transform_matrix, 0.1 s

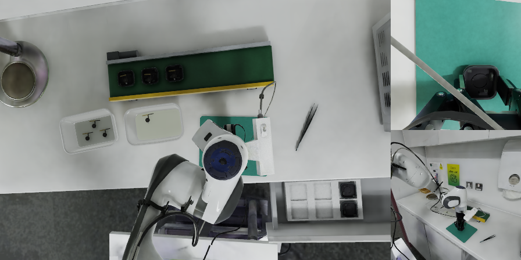R 488 -164 21, 0 0 -100, -100 -8 0, 47. Camera 549 -210 917, -1 17 -99, 0 -99 -17
matrix: 0.079 -0.997 0.002 0.488 -0.997 -0.079 -0.005 -0.164 0.005 -0.002 -1.000 0.021; gripper: 0.047

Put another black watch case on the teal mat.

matrix: 0.078 -0.997 0.002 0.488 -0.997 -0.078 -0.003 -0.163 0.003 -0.002 -1.000 0.019; gripper: 0.012
